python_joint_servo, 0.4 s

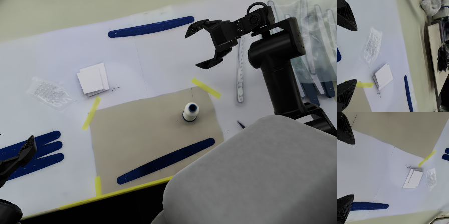R joints -22 -16 4 -98 34 0 92, 507 -124 170, 23 64 -74, 91 12 39, 92. L joints 11 16 45 -132 -19 54 -80, 385 454 216, 77 -28 -58, -37 -93 -4, 92. Camera 155 63 860, 24 -8 -97, -30 -95 0
right.servo_j([-0.384, -0.279, 0.069, -1.710, 0.591, -0.007, 1.599])
right.gripper.move(0.092)
left.servo_j([0.195, 0.288, 0.789, -2.296, -0.324, 0.949, -1.390])
left.gripper.move(0.092)

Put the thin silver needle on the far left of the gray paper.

right.servo_j([-0.603, -0.338, 0.474, -1.449, 0.626, -0.404, 1.601])
